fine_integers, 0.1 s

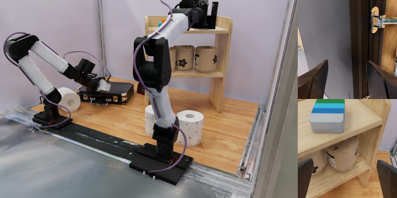R 356 -297 468, 100 3 0, 3 -100 -1, 88. L 294 249 78, 77 -18 -62, -64 -16 -75, 51. Camera -668 -616 553, 80 45 -38, 49 -87 0
35650,-29736,46836,-22080,-259,-21993,8800,29431,24914,7822,-18283,16957,-10591,5111

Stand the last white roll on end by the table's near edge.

35651,-29736,46835,-22080,-259,-21992,8816,27083,25362,7592,-18885,16682,-9590,5604
